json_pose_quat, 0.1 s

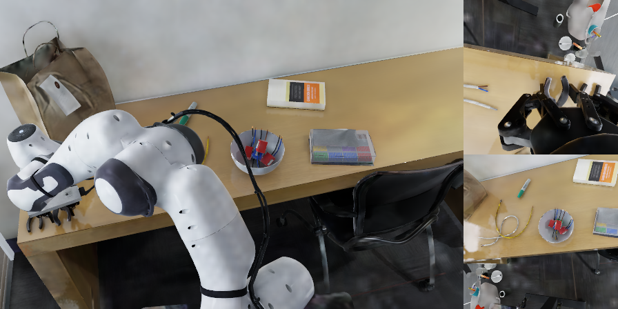R 470 504 29, 1 0 -100, -31 95 0, 55. Camera -342 69 1101, 68 -6 -73, -10 -100 -1
{"arm": {"position": [0.470, 0.504, 0.029], "rotation": [0.007, -0.158, 0.987, 0.000], "gripper": 0.055}}

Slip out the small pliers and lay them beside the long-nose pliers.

{"arm": {"position": [0.478, 0.511, 0.015], "rotation": [-0.004, -0.155, 0.988, -0.001], "gripper": 0.014}}
